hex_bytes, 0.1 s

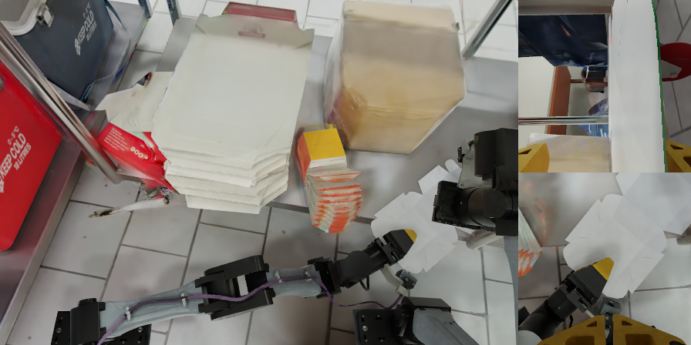R 339 616 226, 12 93 34, 97 -4 -24, 0. L 353 865 234, 88 -2 47, 2 100 0, 57. Camera 875, 0 90 43, 100 0 0

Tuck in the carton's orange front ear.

800800800800800800FFF8077FD7F67F380080366E
